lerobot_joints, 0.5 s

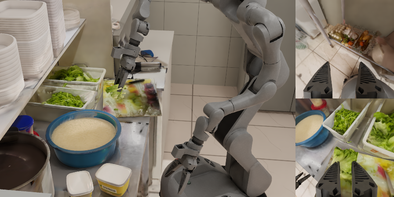R joints 71 -67 -150 -123 133 -11 -37, 530 -237 111, 44 12 -89, -1 -99 -14, 49. L joints 67 0 -1 -101 0 55 1, 436 241 -191, 48 2 -88, 2 -100 -1, 119. Base. Camera 1091 1435 1101, -34 -78 -52, -92 40 0
{"right_j1.pos": 71.2, "right_j2.pos": -66.9, "right_j3.pos": -150.0, "right_j4.pos": -122.7, "right_j5.pos": 132.8, "right_j6.pos": -11.5, "right_j7.pos": -36.8, "right_grip.pos": 41, "left_j1.pos": 67.0, "left_j2.pos": -0.4, "left_j3.pos": -0.9, "left_j4.pos": -101.0, "left_j5.pos": 0.2, "left_j6.pos": 55.2, "left_j7.pos": 0.9, "left_grip.pos": 99, "forward.pos": 0.0, "left.pos": 0.0, "turn_left.pos": 0.0}

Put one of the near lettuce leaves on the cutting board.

{"right_j1.pos": 68.5, "right_j2.pos": -64.4, "right_j3.pos": -151.5, "right_j4.pos": -121.3, "right_j5.pos": 131.9, "right_j6.pos": -7.9, "right_j7.pos": -34.6, "right_grip.pos": 40, "left_j1.pos": 67.0, "left_j2.pos": -0.4, "left_j3.pos": -0.9, "left_j4.pos": -101.0, "left_j5.pos": 0.2, "left_j6.pos": 55.2, "left_j7.pos": 0.9, "left_grip.pos": 99, "forward.pos": -0.2, "left.pos": 0.0, "turn_left.pos": 0.0}
